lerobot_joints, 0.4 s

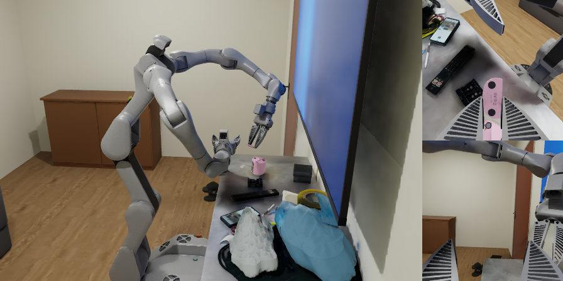R joints 23 -69 -135 -96 67 60 48, 340 -41 250, 0 100 0, 100 0 3, 119. L joints -49 30 127 -70 -49 -17 -71, 476 38 186, -34 -43 -84, -80 60 2, 31. Base. Camera 455 -1830 887, -10 93 -34, 99 11 0
{"right_j1.pos": 23.2, "right_j2.pos": -69.4, "right_j3.pos": -135.2, "right_j4.pos": -95.6, "right_j5.pos": 66.9, "right_j6.pos": 60.3, "right_j7.pos": 47.6, "right_grip.pos": 99, "left_j1.pos": -49.4, "left_j2.pos": 30.5, "left_j3.pos": 126.7, "left_j4.pos": -70.0, "left_j5.pos": -49.3, "left_j6.pos": -17.4, "left_j7.pos": -70.8, "left_grip.pos": 26, "forward.pos": 0.0, "left.pos": 0.0, "turn_left.pos": 0.0}

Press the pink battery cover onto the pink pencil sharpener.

{"right_j1.pos": 23.2, "right_j2.pos": -69.4, "right_j3.pos": -135.2, "right_j4.pos": -95.6, "right_j5.pos": 66.9, "right_j6.pos": 60.3, "right_j7.pos": 47.6, "right_grip.pos": 100, "left_j1.pos": -50.4, "left_j2.pos": 29.2, "left_j3.pos": 127.4, "left_j4.pos": -70.0, "left_j5.pos": -48.3, "left_j6.pos": -16.2, "left_j7.pos": -70.2, "left_grip.pos": 23, "forward.pos": 0.0, "left.pos": 0.0, "turn_left.pos": 0.0}
